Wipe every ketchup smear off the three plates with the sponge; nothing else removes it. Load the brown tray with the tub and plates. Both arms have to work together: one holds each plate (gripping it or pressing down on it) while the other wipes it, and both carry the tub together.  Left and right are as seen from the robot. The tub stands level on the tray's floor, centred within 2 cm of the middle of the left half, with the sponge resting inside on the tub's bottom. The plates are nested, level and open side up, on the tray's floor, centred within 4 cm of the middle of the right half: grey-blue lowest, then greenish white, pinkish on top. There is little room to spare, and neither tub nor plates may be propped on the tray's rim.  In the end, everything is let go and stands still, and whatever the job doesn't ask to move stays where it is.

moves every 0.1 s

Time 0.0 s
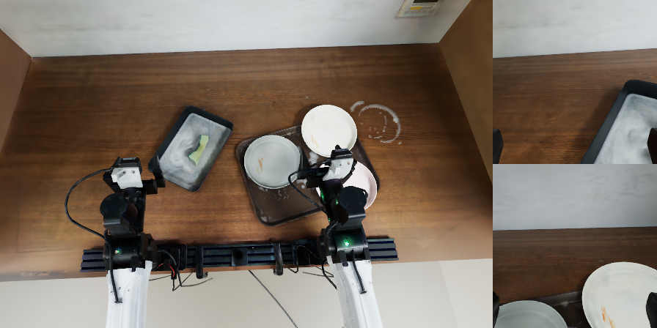C568 R549666328484510598599507515094 L428670320487515598599507512095

R500503502492498500493 L506501502494502500495
R501506504485497501493 L512502504489505500495
R500504506480495501489 L521499507485507500493
R497491507483493502492 L524490510487506500495
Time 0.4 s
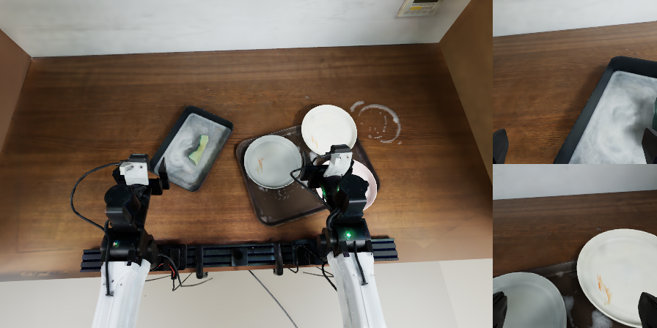C568 R551674329484532593599510513083 L434675321496532595600508502087

R495489509484492502488 L525489512488505501493
R494491510484491502492 L523491512488503500495
R494493511484491502489 L522491512487502500493
R495493512484491502492 L523490513488502499495
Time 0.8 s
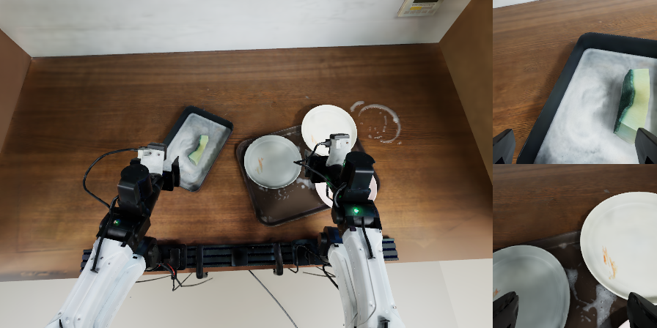C568 R551678330479556580598516515068 L444677324504550586599509491079

R496493512484491502489 L524490515488502499493
R496492513485492502492 L525491515488502498495
R496492514486492501488 L526492515488503498493
R497493515486492501492 L527491515489503498495
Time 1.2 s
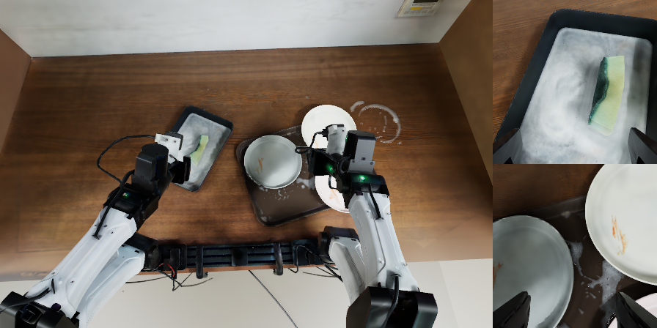C568 R550683331473576560596522516053 L452680327507567574598507484070

R499490514493494501500 L519490512494502498500
R499490514494495501492 L518489512495502497495
R498491511493495501492 L518492511494502497495
R498492513493495502500 L521494511494503497500
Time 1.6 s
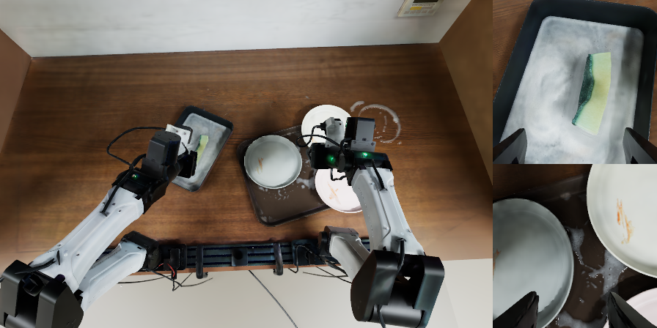C568 R550685332471584546596525516045 L457681330508575566598506481064

R499491513497496501500 L518492509496503496500
R498491512497496502492 L515493508496503496495
R498492511495497502492 L514494508495503496495
R498494512494497502500 L513495507494504497500
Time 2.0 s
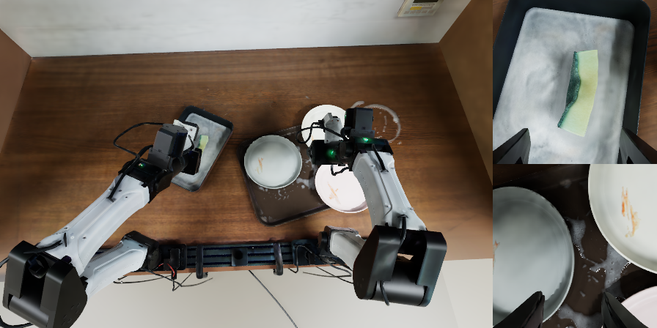C568 R550686333469588536595527515037 L460683331510580559597504478060

R499494512494496502500 L513495507494504497500
R498492512498497501500 L511492507498503496500
R498493512495496501492 L509491507500502497500
R497495510489495502492 L507490506501502497500
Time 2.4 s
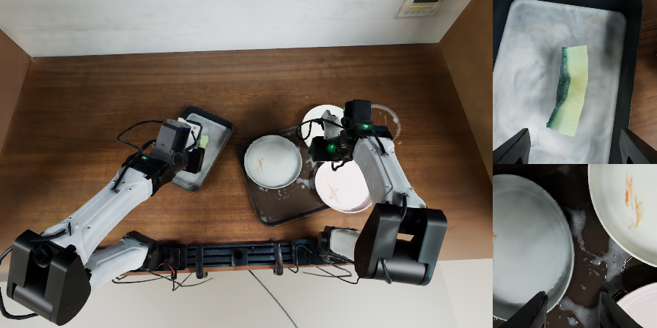C568 R550688333468592524595529514032 L462684331513583554597501475060

R498495512492496502500 L505490507502501498500
R498494512499497501500 L505490506502501498500
R498490511503498501500 L505490506
R498490510503498501500 L504492505
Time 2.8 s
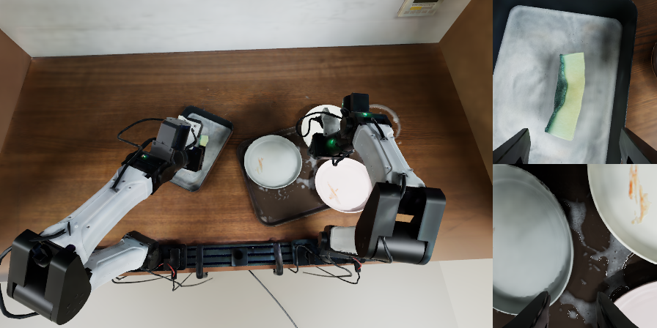C568 R550689333467593517594531513030 L463682332514582555597500475060

R498490510503498501500 L502496503
R498491510503498501500
R498494507503499501500
R498497504
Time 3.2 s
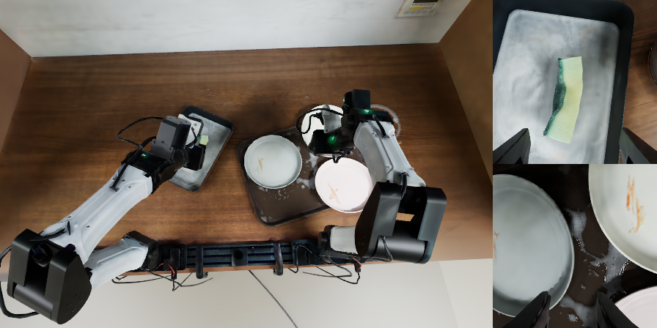C568 R550687335467593518594530515030 L463681333515582555597500474060

R498498502
R498498502
R499499502
hold
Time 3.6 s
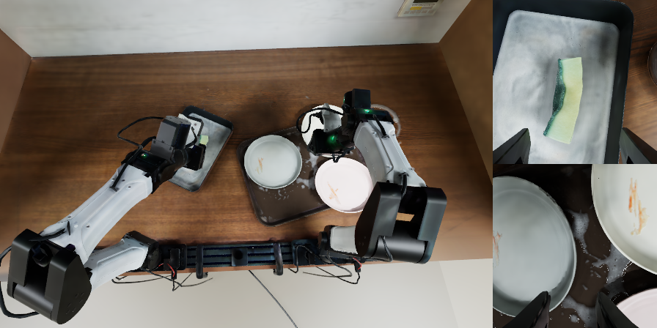C568 R550686335466592519594531515030 L463681333515582556597500474060

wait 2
R495509503 L501505509500504500500
R491519506 L501510518500507500500
R490528502498500501500 L501522522500510500500
R491535493494502501500 L501529520500512500500
